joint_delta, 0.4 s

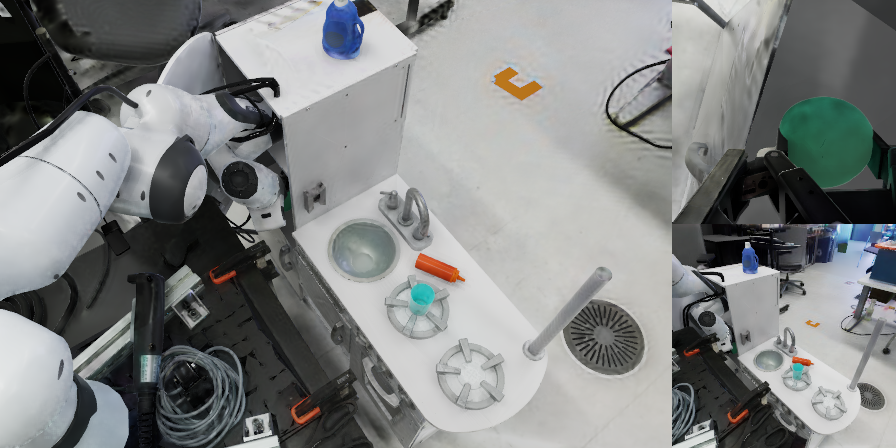R joints 44 99 2 -50 130 183 -21, 505 416 -27, 36 34 -87, 82 32 47, 57. Camera 225 -308 1113, 27 45 -86, 86 -51 0

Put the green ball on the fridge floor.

R500500500500500500500530
